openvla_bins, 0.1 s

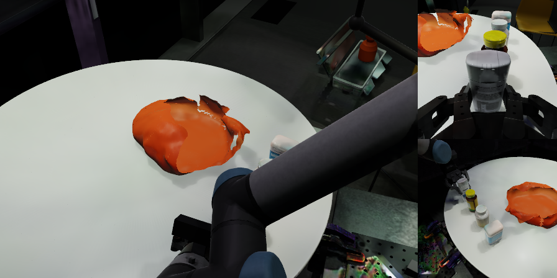R 25 180 810, 31 -16 94, 93 25 -27, 40. Camera 736, 0 -75 -66

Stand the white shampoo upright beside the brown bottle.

128 128 128 128 128 128 121
